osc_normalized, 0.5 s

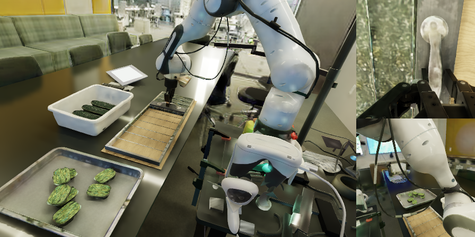R 536 -294 51, 0 0 -100, -11 99 0, 29. Camera 123 716 586, 28 -82 -50, -92 -38 12

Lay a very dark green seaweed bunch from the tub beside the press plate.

[0.003, -0.001, 0.183, -0.006, -0.025, -0.006, -0.32]
